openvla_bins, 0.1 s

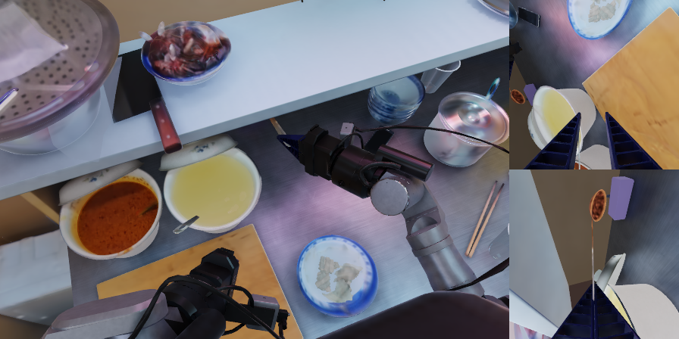R 62 -73 791, -68 -45 58, 14 69 71, 3. L -38 185 624, 32 0 95, -22 97 8, 34. Camera 817, 0 -51 -86

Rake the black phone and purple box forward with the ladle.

127 126 134 131 128 129 0 128 128 128 128 128 128 87
